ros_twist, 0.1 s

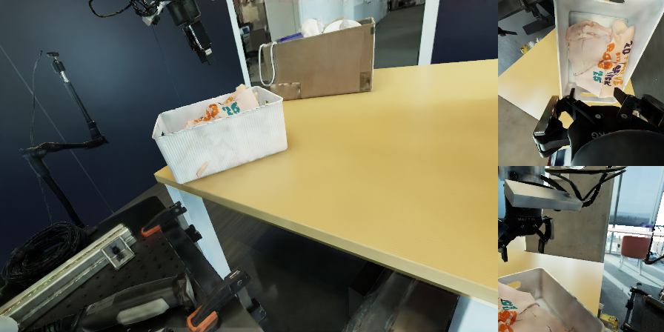R 614 323 293, 19 -4 -98, 23 97 0, 89. Camera 290 -368 356, 41 77 -49, 80 -56 -22

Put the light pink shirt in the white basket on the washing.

twist: {linear: {x: -0.013, y: 0.000, z: 0.066}, angular: {x: -0.02, y: -0.02, z: -0.01}}
gripper: {position: 0.088}
